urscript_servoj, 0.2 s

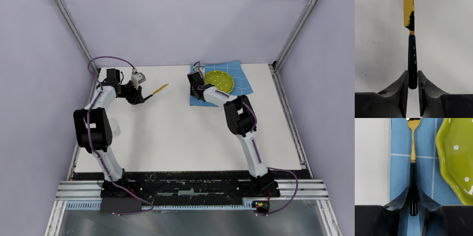R joints 29 140 108 -13 23 20, 557 -60 25, 76 -2 -65, -2 -100 0, 14. L joints 4 109 83 -36 43 43, 438 238 117, 40 -66 -64, -80 -60 12, 14. Camera -162 26 955, 50 3 -87, 0 -100 -3
servoj([0.4987, 2.4397, 1.8846, -0.2228, 0.4026, 0.3498]) # right
rq_move(216) # right
servoj([0.0717, 1.8997, 1.4447, -0.6203, 0.7419, 0.7476]) # left
rq_move(215) # left

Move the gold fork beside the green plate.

servoj([0.4997, 2.4363, 1.8835, -0.2296, 0.4137, 0.3517]) # right
rq_move(113) # right
rq_move(255) # left
